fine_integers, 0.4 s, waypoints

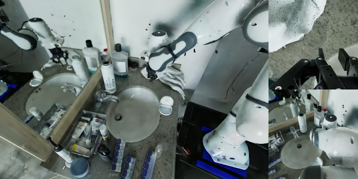R 496 -222 68, 8 -9 -99, -70 71 -12, 32. Camera 293 451 700, 30 -61 -73, -90 -44 0
49587,-22154,6821,-11740,28714,-1811,3205

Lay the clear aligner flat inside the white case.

48947,-23696,1510,-12861,28933,-2275,2657
